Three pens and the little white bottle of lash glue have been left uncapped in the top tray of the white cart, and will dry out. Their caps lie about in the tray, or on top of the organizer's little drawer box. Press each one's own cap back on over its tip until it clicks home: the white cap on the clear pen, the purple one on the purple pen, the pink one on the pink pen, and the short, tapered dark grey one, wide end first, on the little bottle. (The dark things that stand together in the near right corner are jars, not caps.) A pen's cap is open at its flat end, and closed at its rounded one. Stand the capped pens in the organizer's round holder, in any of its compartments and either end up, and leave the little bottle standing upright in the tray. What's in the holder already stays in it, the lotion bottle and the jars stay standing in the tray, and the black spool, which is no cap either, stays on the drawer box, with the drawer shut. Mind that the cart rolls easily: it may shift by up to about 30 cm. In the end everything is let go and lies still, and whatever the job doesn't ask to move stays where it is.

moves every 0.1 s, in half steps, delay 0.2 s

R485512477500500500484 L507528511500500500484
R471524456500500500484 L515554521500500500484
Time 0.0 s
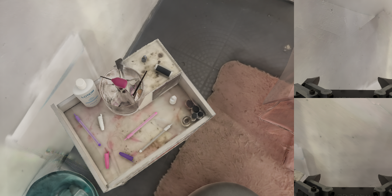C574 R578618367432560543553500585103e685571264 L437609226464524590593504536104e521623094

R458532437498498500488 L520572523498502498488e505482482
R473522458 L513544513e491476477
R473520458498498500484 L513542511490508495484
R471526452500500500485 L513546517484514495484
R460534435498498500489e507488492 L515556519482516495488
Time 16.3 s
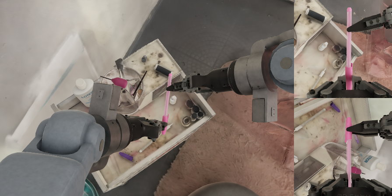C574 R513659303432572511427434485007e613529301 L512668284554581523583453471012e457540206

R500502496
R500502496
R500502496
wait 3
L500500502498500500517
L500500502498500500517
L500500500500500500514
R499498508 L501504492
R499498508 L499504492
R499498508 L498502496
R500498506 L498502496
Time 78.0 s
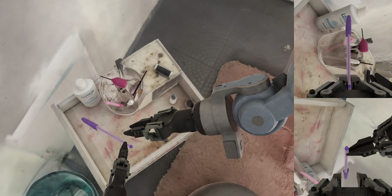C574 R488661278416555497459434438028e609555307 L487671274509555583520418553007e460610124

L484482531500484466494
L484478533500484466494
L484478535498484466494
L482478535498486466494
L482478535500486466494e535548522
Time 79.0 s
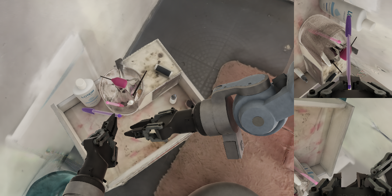C574 R489661278416555497459434438028e609556307 L481661289520548585454428552007e471626135

L484480531496486464494
Re508508501 L482482531496486464494
Re510508501 L482480533496488464494e571548571
L484480533495488462494e567540579
L482478533494486464494
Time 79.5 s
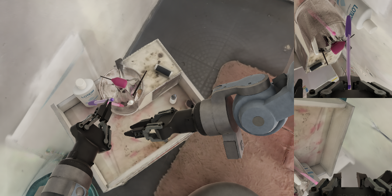C574 R489661278416555497459434438028e610556307 L479656297526544586429449548007e485639148

L482478535494488464494
L486480533494490466494e539512573
L489486521497492478494e538510557
L491488517497494482494
L491490517495494480494
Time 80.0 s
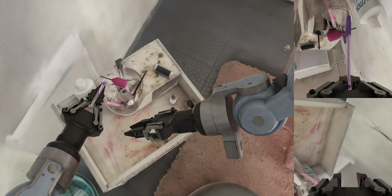C574 R488661278416555497459434438028e610557307 L476651305530540586413475542007e497644165

L493488520497496480494e527500552
L495492514497496484494e533500550
L495494516497496482494
L493496514497496482494
L495498516495496480494
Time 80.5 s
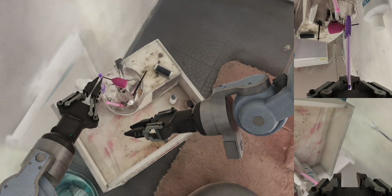C574 R488661278416555497459434438028e610557307 L475650309533538586408491539007e503645175

L497500514495496482494e514496533
L497498510499498490494e514498525
L500498504
hold
hold
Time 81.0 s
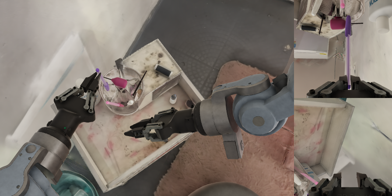C574 R488661278416555497459434438028e610557307 L474650311535537586407504537007e505644181

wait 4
L500512502
L500526502
L502548500
L502560498
L502572498
L502576498
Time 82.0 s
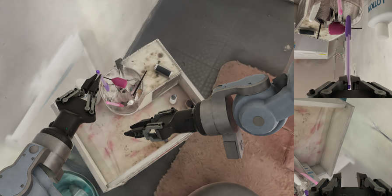C574 R488661278416555497459434438028e610557307 L473655312535536586407503537007e505644181

L504574498e520504505
L502568498e517502509
L502556500
L498550498
L500540498
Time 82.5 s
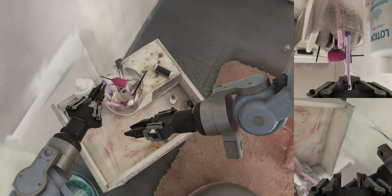C574 R488661278416555497459434438028e610557307 L474671312536536586407503537007e508645181

L500532500
L500522500
L500518500
L498516500
L498516500
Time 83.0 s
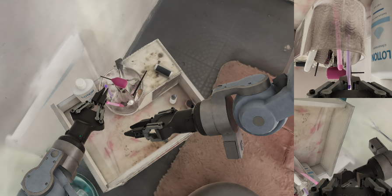C574 R488661278416555497459434438028e610557307 L474680312536536586407504537007e509645181

L498516500e509500509
L498514500e509500509
L502512500
L500506500500500500524
L498504500500498500524
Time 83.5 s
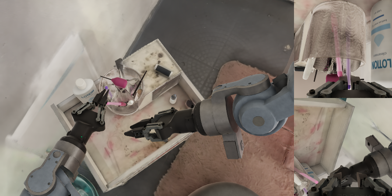C574 R488661278416555497459434438028e610557307 L474683312536536586407504537007e509644183

L498502500500498500519
L500502500498500500506
hold
hold
hold
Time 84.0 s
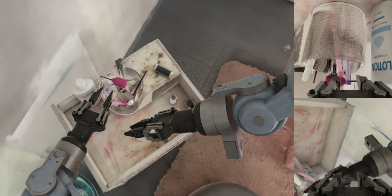C574 R488661278416555497459434438028e610557307 L474683312535536586407504536030e510645182

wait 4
L484472463
L471444428
L457414421
L464402433
L480434465
L491476489
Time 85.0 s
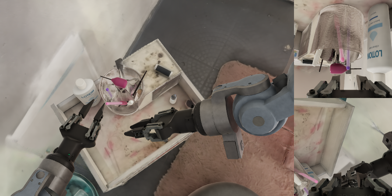C574 R488661278416555497459434438028e610557307 L469673299536537586407506537030e509646175

L504500500
L504500500
L504500500
L504498500
L504498502
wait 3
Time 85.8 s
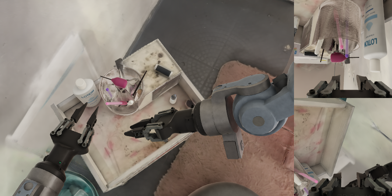C574 R488661278416555497459434438028e610557307 L467667296535537586407504536030e508647173

hold
hold
hold
hold
hold
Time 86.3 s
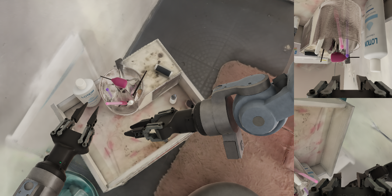C574 R488661278416555497459434438028e610557307 L468667296535537586407504536030e509647173

hold
hold
hold
hold
hold
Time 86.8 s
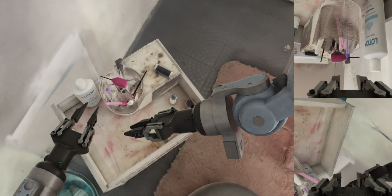C574 R488661278416555497459434438028e610557307 L468667296535537586407504536030e509647173

hold
hold
hold
hold
hold
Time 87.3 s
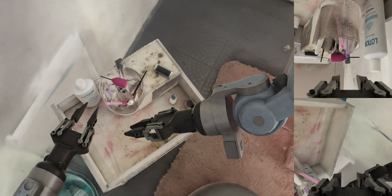C574 R489661278416555497459434438028e610557307 L468667296535537586407504536030e509647173

done
